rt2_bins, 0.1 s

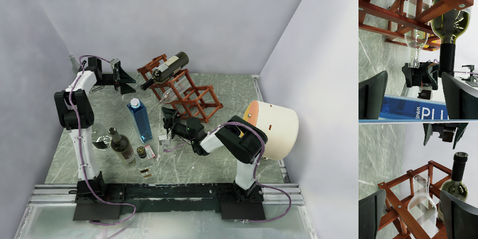R 333 39 131, 48 87 -10, 10 5 99, 73. L 485 196 175, 19 -97 -17, -8 -18 98, 74. Camera -126 -3 854, 52 -4 -85, -1 -100 4

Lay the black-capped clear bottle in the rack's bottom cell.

0 120 127 133 135 141 127 36 128 128 128 128 128 128 37
